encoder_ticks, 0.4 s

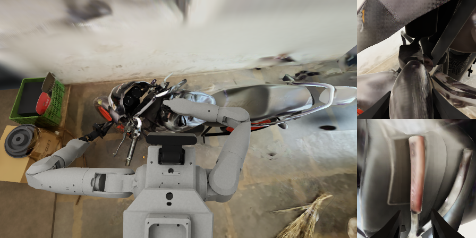R joints -67 -27 93 100 37 -5 82, 521 29 1056, 23 -7 -97, 31 95 0, 33. L joints 4 81 -60 -79 68 -40 28, 420 522 937, 72 -58 -37, -64 -77 -3, 43. Camera -7 -21 2316, 34 -1 -94, 2 -100 1
1283,1742,3102,3188,2466,1990,2980,33,2090,2966,1369,1143,2824,1597,2361,43

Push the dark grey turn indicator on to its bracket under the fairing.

1291,1746,3106,3176,2471,1994,2971,34,2092,2972,1369,1140,2819,1606,2360,0
